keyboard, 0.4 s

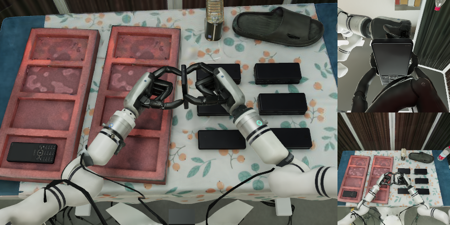R 12 710 409, -87 -49 0, 1 0 100, 54, tips -36 88 123, -51 132 138, -41 82 79, -53 83 61, -69 81 50. L -4 730 412, 88 -48 -2, 1 -1 100, 67, tips 36 84 124, 57 138 138, 53 77 89, 60 78 64, 75 77 52. Camera 890, -4 90 43, 100 4 0

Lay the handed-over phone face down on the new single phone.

R> d36 f20 s16 l20 x16 L> a79 f8 s16 e1 j17 z8
